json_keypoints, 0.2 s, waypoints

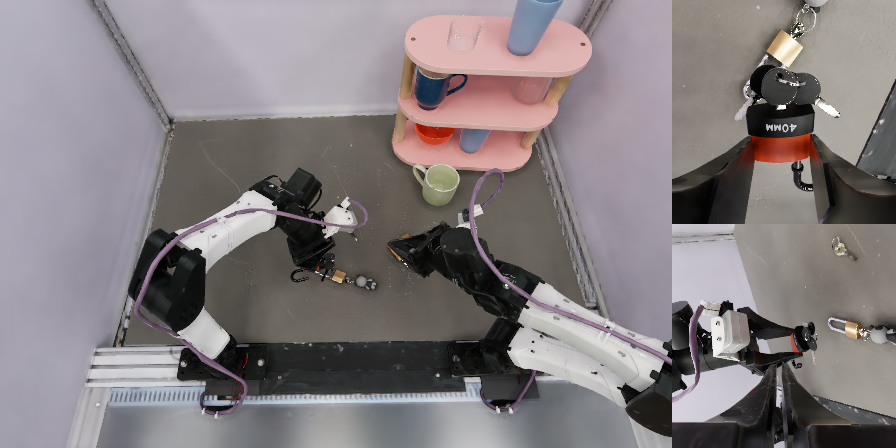R 200 -88 207, 75 48 -46, -31 -36 -88, 5. L 217 97 100, -10 -44 -89, -94 -24 22, 43. Camera -171 15 975, 48 3 -88, -1 -100 -4
{"right": {"points": [110.7, -145.6, 261.7, 204.2, -83.0, 218.0, 196.3, -92.0, 195.7]}, "left": {"points": [229.1, 150.1, 206.7, 187.6, 89.6, 106.7, 246.8, 104.7, 92.6]}}

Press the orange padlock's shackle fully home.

{"right": {"points": [103.9, -138.3, 263.9, 200.0, -79.1, 221.5, 192.5, -87.6, 199.5]}, "left": {"points": [232.3, 137.5, 221.4, 218.2, 81.2, 115.9, 234.8, 90.9, 110.4]}}
